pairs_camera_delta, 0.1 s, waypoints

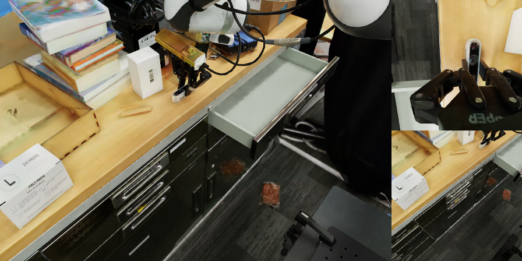R -33 -121 894, -24 74 63, -73 -57 39, 22. Camera 935, 0 -69 -73

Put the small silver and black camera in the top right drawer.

position x=+0 y=-14 z=-15 rotation rx=-0.1 ry=+0.2 rz=+0.2 grip=-22
